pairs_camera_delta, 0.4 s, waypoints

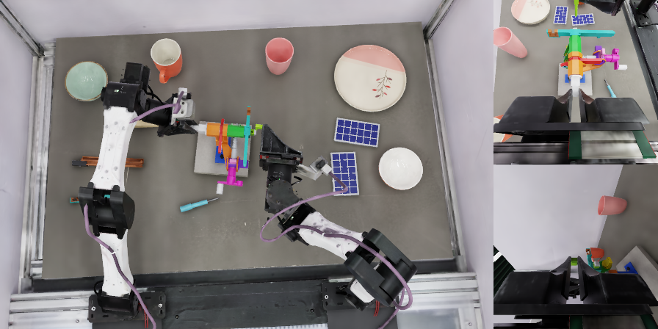R 53 -81 1273, 10 -95 28, 3 28 96, 12. L -135 -94 1326, 86 20 47, -7 96 -27, 13. Camera 1441, 0 -26 -97

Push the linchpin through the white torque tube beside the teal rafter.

R: position x=-10 y=-3 z=+0 rotation rx=+0.9 ry=-1.1 rz=-0.6 grip=-12 | L: position x=+0 y=+0 z=+0 grip=-13
